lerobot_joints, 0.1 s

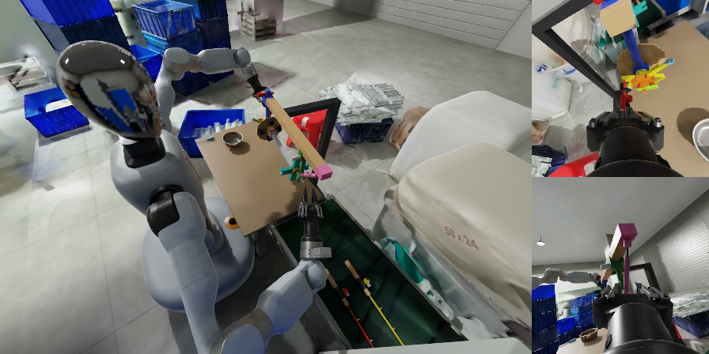R joints -60 12 -5 95 104 27 -63, 452 -245 668, 47 80 37, 88 -40 -26, 28. L joints 122 42 -65 -52 -68 -33 75, 614 345 646, 22 -61 -76, -91 16 -38, 12. Camera 75 -585 1304, 32 57 -76, 87 -49 0
{"right_j1.pos": -60.4, "right_j2.pos": 11.7, "right_j3.pos": -4.6, "right_j4.pos": 95.4, "right_j5.pos": 103.7, "right_j6.pos": 27.0, "right_j7.pos": -62.9, "right_grip.pos": 28, "left_j1.pos": 122.1, "left_j2.pos": 41.8, "left_j3.pos": -65.0, "left_j4.pos": -51.7, "left_j5.pos": -67.9, "left_j6.pos": -32.6, "left_j7.pos": 75.0, "left_grip.pos": 11}

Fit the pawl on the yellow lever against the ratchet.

{"right_j1.pos": -60.4, "right_j2.pos": 11.7, "right_j3.pos": -4.6, "right_j4.pos": 95.4, "right_j5.pos": 103.7, "right_j6.pos": 27.0, "right_j7.pos": -62.9, "right_grip.pos": 28, "left_j1.pos": 123.6, "left_j2.pos": 41.3, "left_j3.pos": -67.9, "left_j4.pos": -51.1, "left_j5.pos": -67.5, "left_j6.pos": -31.9, "left_j7.pos": 75.7, "left_grip.pos": 0}
